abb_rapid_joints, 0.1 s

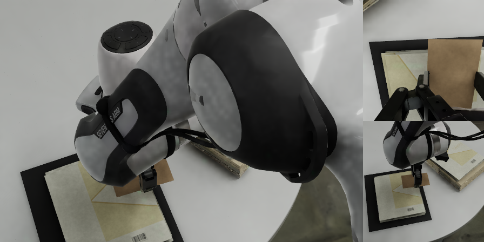R joints 11 38 9 -122 -10 156 -71, 510 200 96, -5 0 -100, -99 -15 5, 62. Camera 1 217 1032, 54 -9 -84, -17 -98 0
MoveAbsJ [11.0,37.7,8.8,-121.5,-9.5,156.1,-70.6], vmax, fine, tool0;
g_MoveTo 61.8;

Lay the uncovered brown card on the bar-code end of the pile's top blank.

MoveAbsJ [18.0,36.7,8.2,-127.8,-11.5,161.1,-64.7], vmax, fine, tool0;
g_MoveTo 47.7;
